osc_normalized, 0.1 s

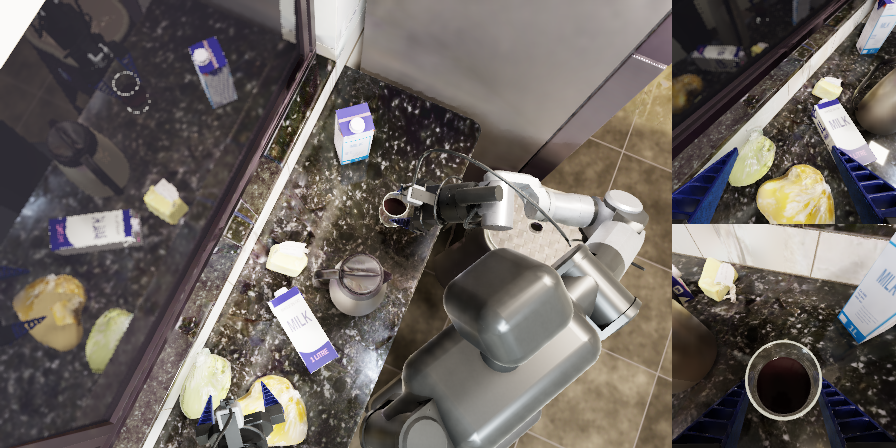R 375 -119 111, 56 52 -64, 69 -73 0, 65. L 240 419 285, 75 -29 -59, -39 -92 -4, 103. Camera 159 244 1541, 18 -15 -97, -61 -79 1

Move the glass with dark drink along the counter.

[-0.003, 0.002, 0.000, 0.000, 0.000, 0.000, 0.54, 0.000, 0.000, 0.000, 0.000, 0.000, 0.000, -1.00]
